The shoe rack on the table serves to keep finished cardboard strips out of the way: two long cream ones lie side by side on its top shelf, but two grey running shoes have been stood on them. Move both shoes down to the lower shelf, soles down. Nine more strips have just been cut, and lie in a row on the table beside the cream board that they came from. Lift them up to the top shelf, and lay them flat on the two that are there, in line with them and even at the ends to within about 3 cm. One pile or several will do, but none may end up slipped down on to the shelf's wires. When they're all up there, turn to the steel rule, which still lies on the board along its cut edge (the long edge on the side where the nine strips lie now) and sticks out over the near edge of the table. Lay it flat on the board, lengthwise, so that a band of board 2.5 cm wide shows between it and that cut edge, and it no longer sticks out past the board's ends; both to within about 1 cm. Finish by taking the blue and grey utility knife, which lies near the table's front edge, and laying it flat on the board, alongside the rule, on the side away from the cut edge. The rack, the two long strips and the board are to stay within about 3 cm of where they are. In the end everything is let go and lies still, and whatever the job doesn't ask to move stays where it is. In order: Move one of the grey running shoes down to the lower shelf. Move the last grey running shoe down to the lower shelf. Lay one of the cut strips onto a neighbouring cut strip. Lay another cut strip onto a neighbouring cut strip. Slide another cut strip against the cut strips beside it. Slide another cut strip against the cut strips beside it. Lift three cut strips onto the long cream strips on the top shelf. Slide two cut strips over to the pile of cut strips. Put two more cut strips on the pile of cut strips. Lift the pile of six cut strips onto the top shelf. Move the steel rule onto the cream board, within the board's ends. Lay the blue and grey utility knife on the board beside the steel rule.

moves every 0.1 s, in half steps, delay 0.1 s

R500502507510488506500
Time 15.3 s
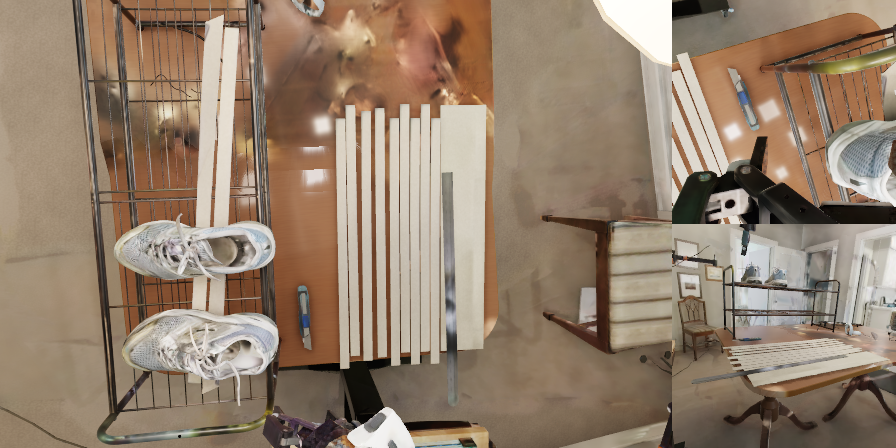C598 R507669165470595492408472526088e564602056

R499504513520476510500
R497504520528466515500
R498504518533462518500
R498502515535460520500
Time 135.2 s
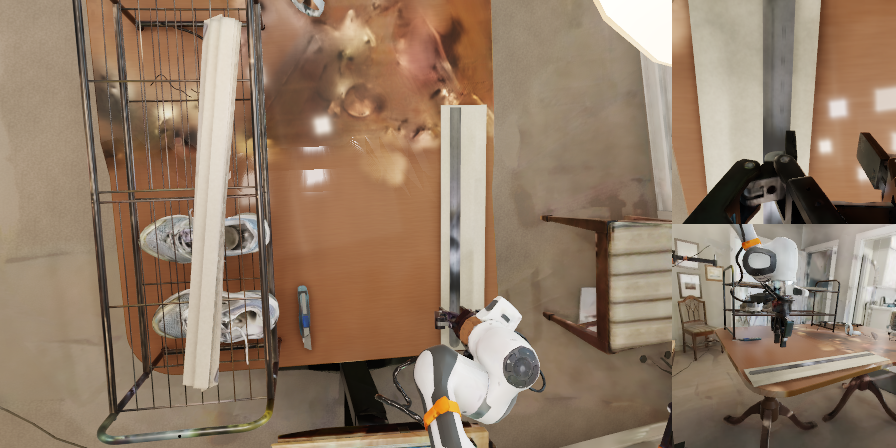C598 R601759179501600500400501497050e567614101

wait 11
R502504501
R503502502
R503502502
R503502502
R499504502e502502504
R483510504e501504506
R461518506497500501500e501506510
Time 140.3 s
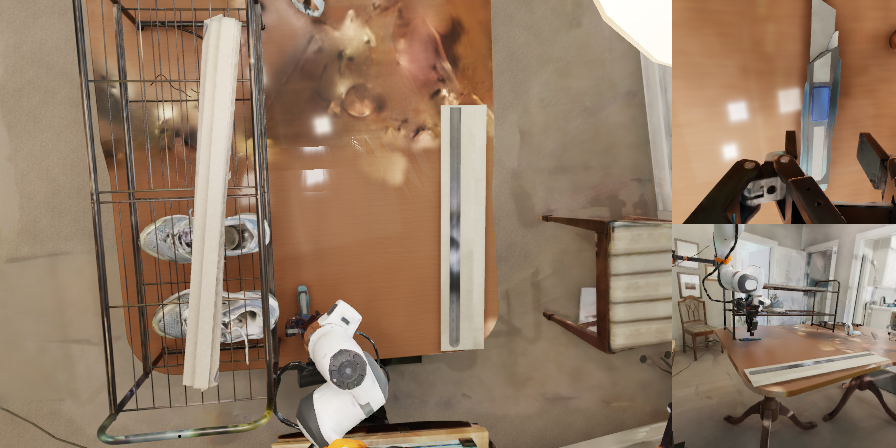C598 R511770174482598499402482495050e570622112

R496536507502500489500
R499530506502500489500
R499526506502500489500
R500520507503500492500
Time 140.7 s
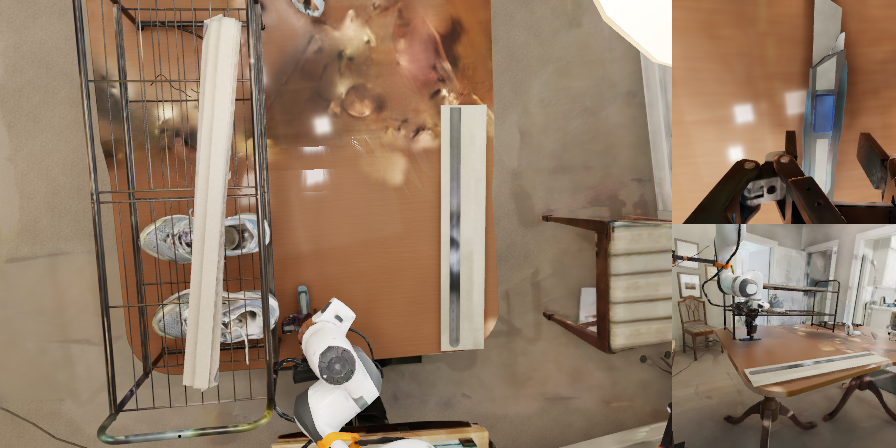C598 R510775174486599498401486495050e567625115

R500514507501500494500
R503510507
R504508505
R504506505
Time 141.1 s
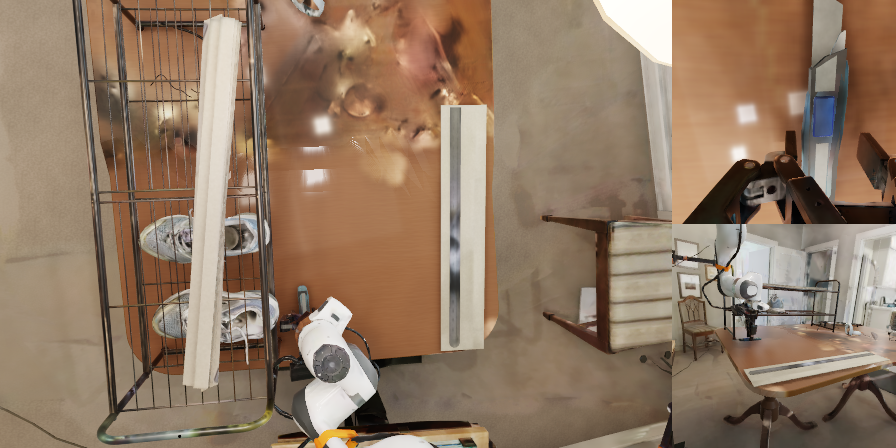C598 R510777174487599498401487495050e565626117

R504506505
R502504504
R502504504
R501502503502498497460
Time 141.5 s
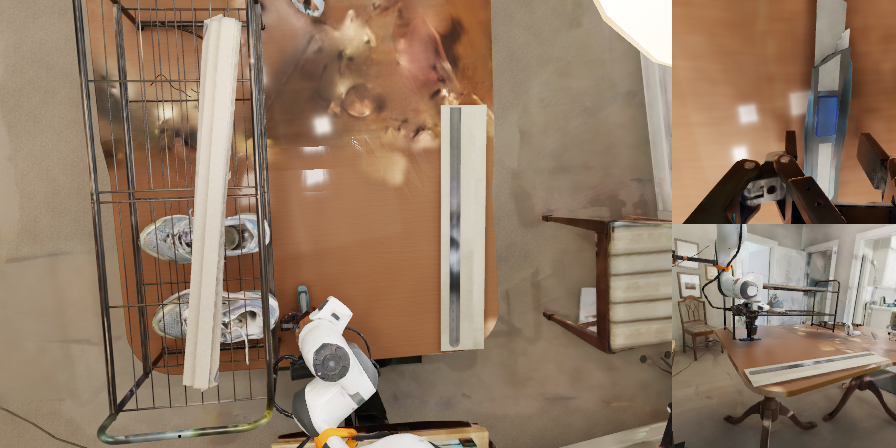C598 R510777175488599499401488495050e565626117

R502502501502500497460
R502500501501500498460
R503498499501500498463
R503498499500500500469
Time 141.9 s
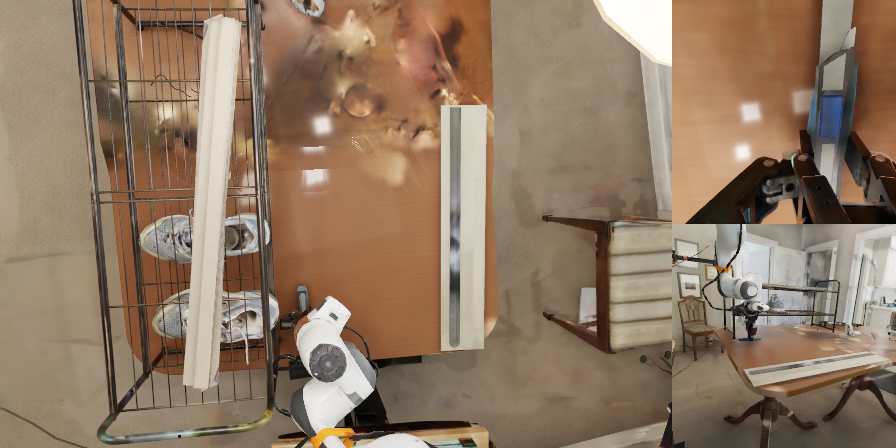C598 R510778175489599499401489494030e563626117

R503498499500500500469
R503490499500500500469
R503484499
R507472500
R512462500
R523454498
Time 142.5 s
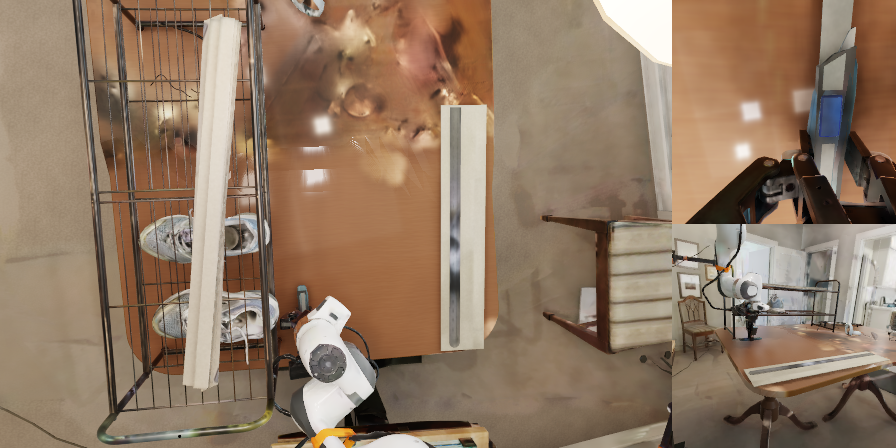C598 R510777176489599500401489494030e563626116

R533450492
R530460486
R523470482
R513480480
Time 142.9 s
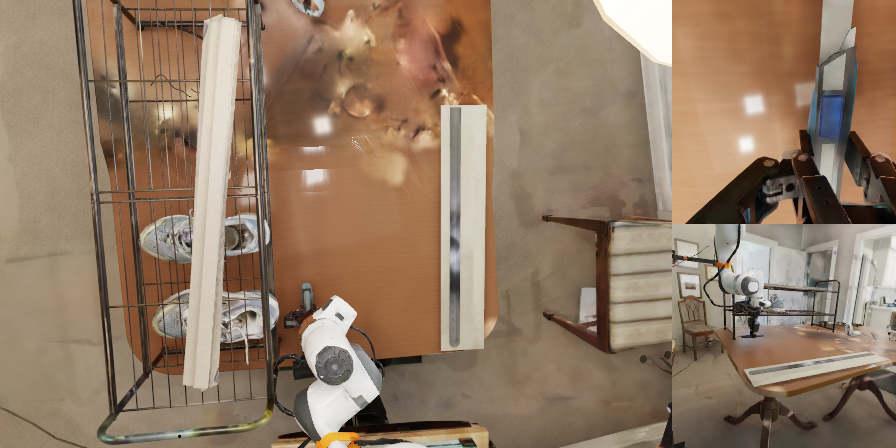C598 R513773178490599502401490495030e565623114

R505486477496496500490
R504488479494496501490
R506488480494496501490
R507488485
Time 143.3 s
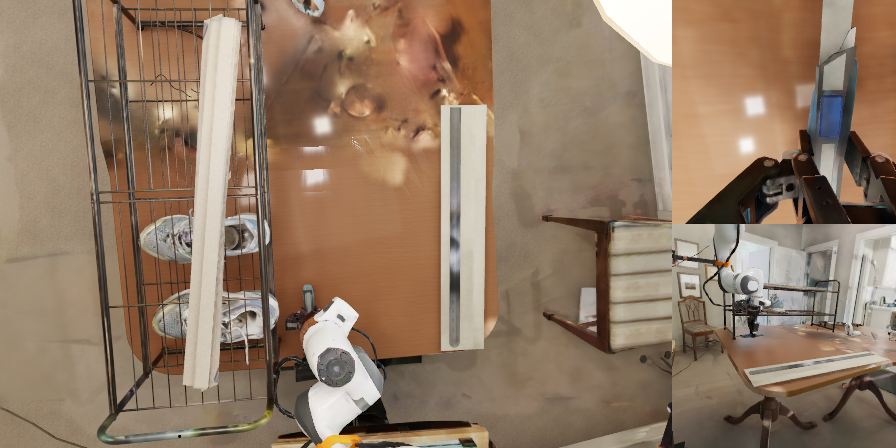C598 R513772176489599501401490495030e565622113

R505490492
R503494495
hold
hold
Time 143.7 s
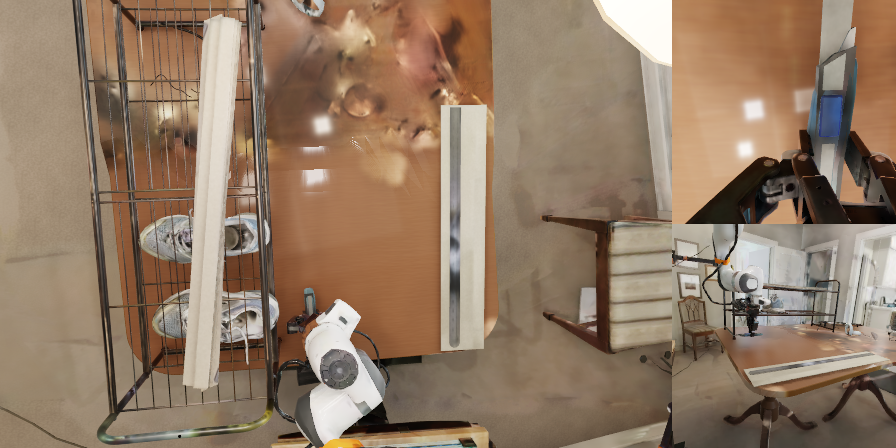C598 R514770175489599499401489494030e566621111

hold
hold
R498502503
R498502503
R498502503
R498502503
R498502503
R498502503
R498502503
R498502503
R498502503
R498502503
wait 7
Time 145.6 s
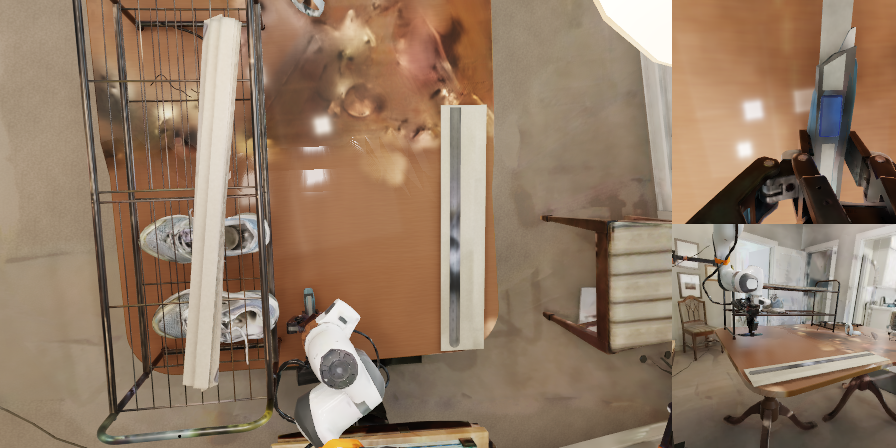C598 R514770175489599499401489494030e566621112

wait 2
R530500505
R560500509501502498490
R581500513
R598500514
R602498510
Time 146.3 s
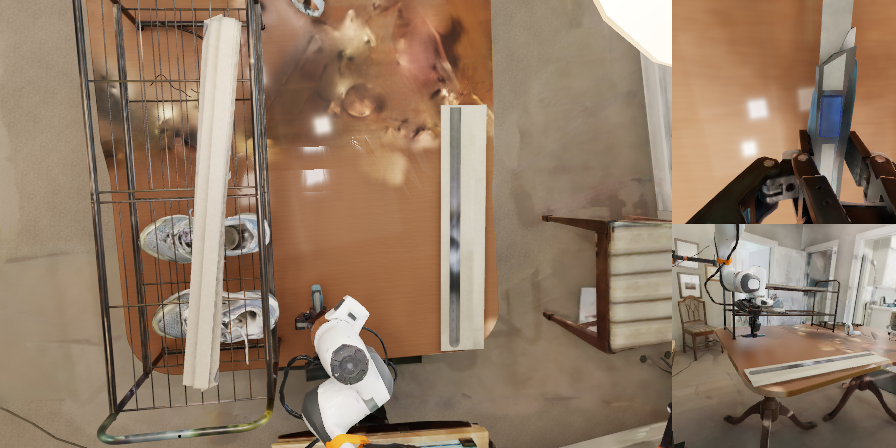C598 R521771177489599499401489495030e569621112

R594498504
R595496503500500500490
R594494500
R590494500
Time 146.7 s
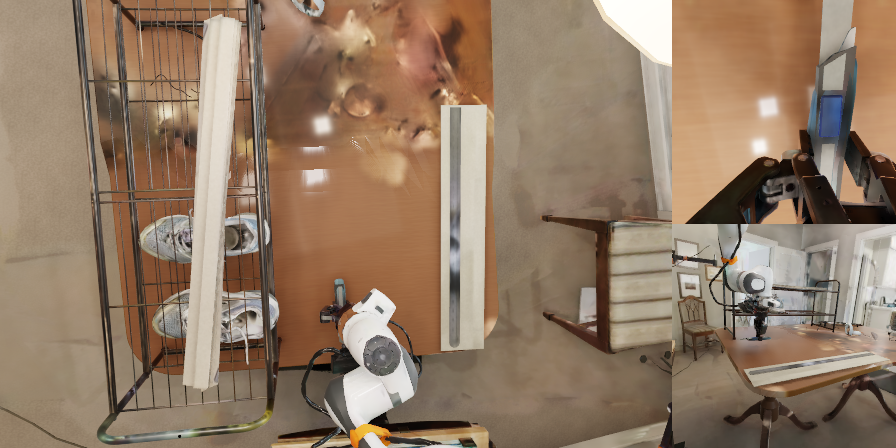C598 R535772181489599500401489496030e575621111

R592492501500500500490
R592492501
R587492500499500497490
R589490501
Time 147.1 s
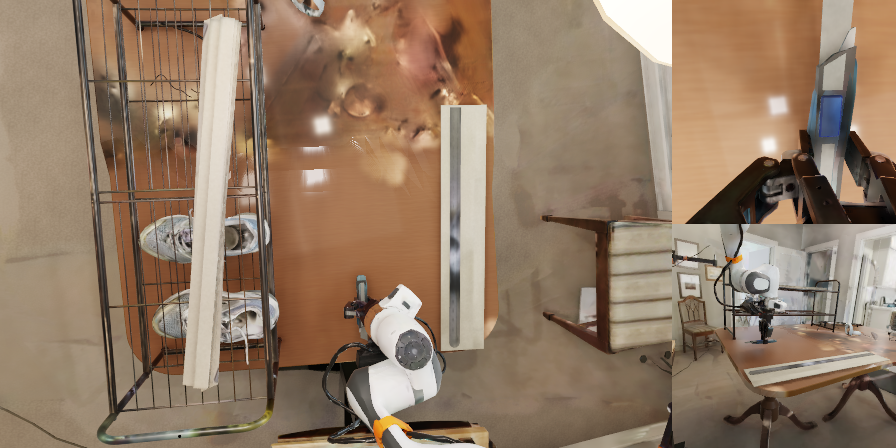C598 R549772183489599500401489497030e581621110

R589490504
R587490507501500498490
R593490509
R595492510
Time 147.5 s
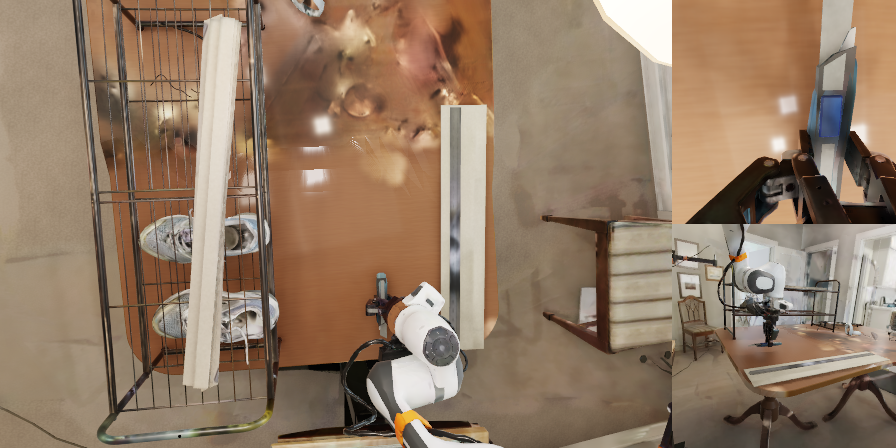C598 R562772184489599500401489498030e586621108

R591494510
R591496512498500499490
R590498514
R586500514
